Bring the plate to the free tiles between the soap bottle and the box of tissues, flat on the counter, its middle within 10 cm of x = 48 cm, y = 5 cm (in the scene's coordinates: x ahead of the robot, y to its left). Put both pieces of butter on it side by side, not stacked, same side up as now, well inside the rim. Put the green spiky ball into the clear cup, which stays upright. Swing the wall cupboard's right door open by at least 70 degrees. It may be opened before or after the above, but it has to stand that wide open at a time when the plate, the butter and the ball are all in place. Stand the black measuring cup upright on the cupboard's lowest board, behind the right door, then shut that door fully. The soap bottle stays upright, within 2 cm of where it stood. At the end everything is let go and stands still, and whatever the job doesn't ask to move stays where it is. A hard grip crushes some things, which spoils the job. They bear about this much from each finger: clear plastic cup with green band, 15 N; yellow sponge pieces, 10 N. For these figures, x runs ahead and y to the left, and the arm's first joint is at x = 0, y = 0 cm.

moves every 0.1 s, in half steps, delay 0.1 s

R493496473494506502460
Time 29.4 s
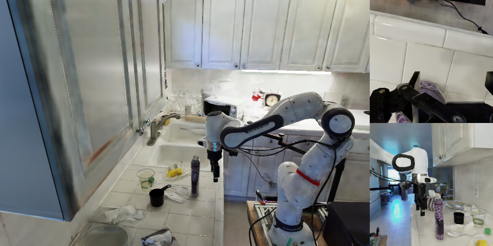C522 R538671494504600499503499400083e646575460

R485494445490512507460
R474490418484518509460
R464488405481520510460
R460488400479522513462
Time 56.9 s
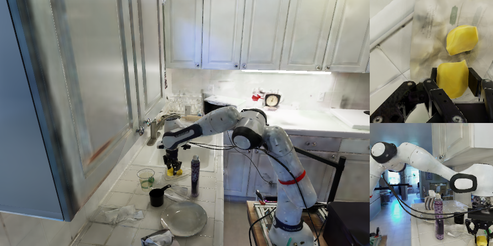C522 R481694545498600499571501430039e570591474

R505434507504502494500
R504456509504504494500
R505474511506504493500
R505484511505504491500
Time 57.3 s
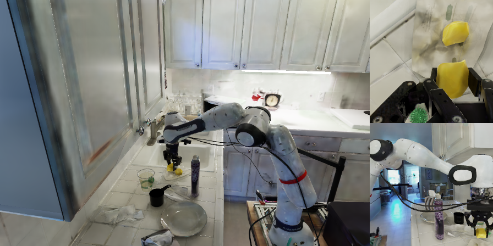C522 R481688544497600498572501431039e573589473

R505486511505504491500
R505486511505504491500
R500486511504504494500
R498490510505502496500
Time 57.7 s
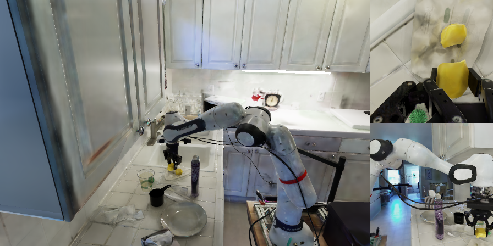C522 R482686545499600499572500430039e573589473

R497498508
R498504505
R497506503
R497506503
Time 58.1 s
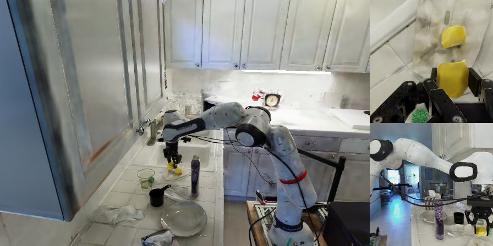C522 R482685545500600501571500430039e573589473

R499504503
hold
hold
hold
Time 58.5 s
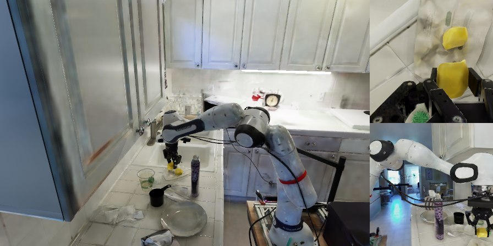C522 R482686546501600501571500430039e573589473

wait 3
R518480486498506505500
R534462473499510507500
R556428452497518512500
R573400432495522519500
R570376418494524522500
R562364411493524525500
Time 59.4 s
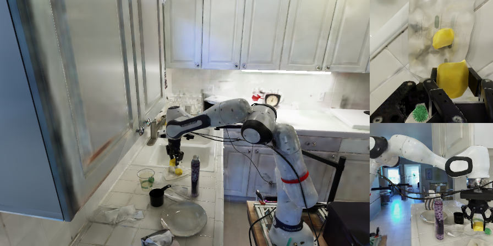C522 R487674542497600502563503422039e583583471

R536368402493520525500
R517378397492518521500
R503412390491514515500
R492440390492510508500
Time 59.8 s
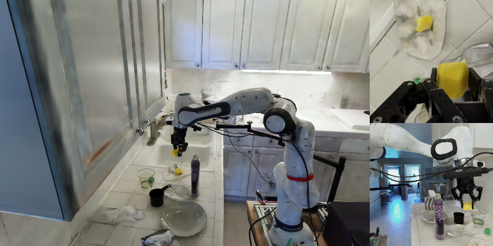C522 R489655532487599501555508417039e599575470

R494470409495508504500
R497494412497506499500
R505508409
R508514401498504496500
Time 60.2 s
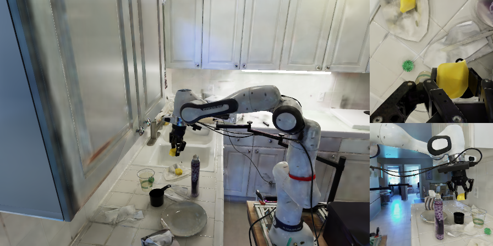C522 R487650518486599499551507414039e605574469

R514520396
R520524394499504498500
R523528397499504498500
R521522422
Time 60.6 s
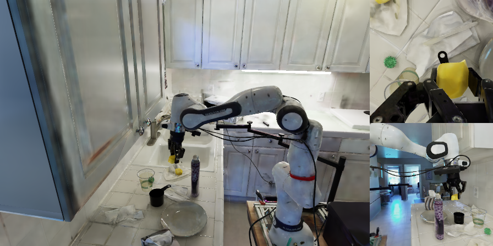C522 R487652505489599499549504413039e607573467

R521526426501502502500
R522532423501502502500
R524538414501504502500
R520530429
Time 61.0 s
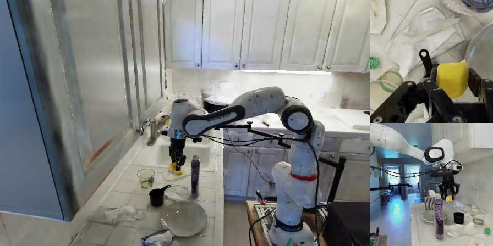C522 R489657492493600499547503412039e609573466

R521532426501502502500
R522534425
R526540417501502502500
R521532432
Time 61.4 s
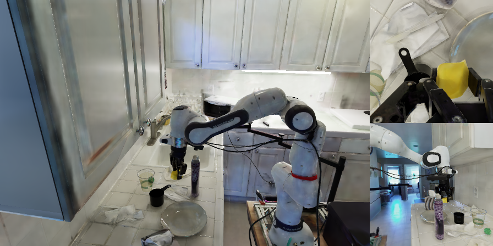C522 R491662483495600499546502411039e611572466

R523536432501502502500
R524538429
R527544421501502502500
R523536436
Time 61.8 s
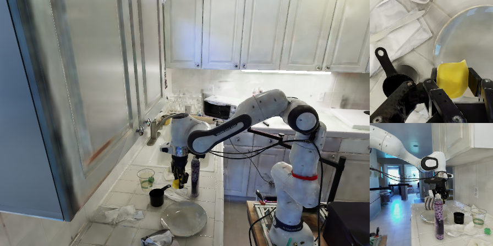C522 R494668472497600499545501411039e611572464

R525538435501502502500
R524542433
R527550425501502502500
R522542439
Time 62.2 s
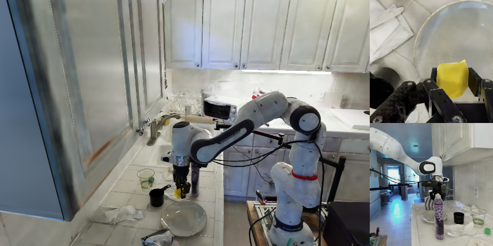C522 R496673463499600500544500410039e611572463

R522546439501502502500
R520552439501502502500
R522562434500504500500
R516552445
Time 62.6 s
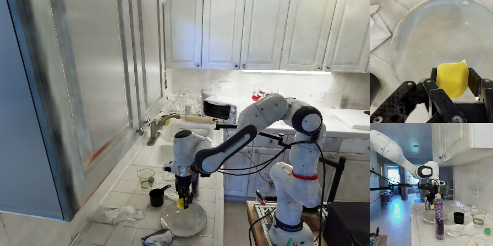C522 R499681453501600500543500410039e610572462

R512558456
R507556466
R507556471
R506548473
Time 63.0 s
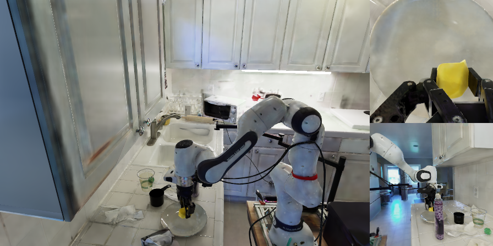C522 R501687449502600501543500410039e608572461

R504542479
R503536481
R502534484
R503530486
